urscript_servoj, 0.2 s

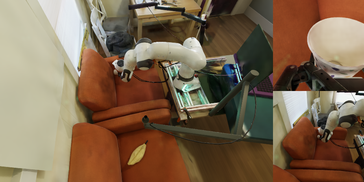R joints -6 81 -27 -92 19 183 -19, 524 -410 78, 10 -47 -88, 14 88 -46, 75. Camera 470 644 1278, -7 -54 -84, -99 14 0
servoj([-0.0990, 1.4053, -0.4689, -1.5975, 0.3314, 3.1993, -0.3252])
rq_move(38)

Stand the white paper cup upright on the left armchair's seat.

servoj([-0.0781, 1.4096, -0.4964, -1.5962, 0.3360, 3.1863, -0.3169])
rq_move(40)
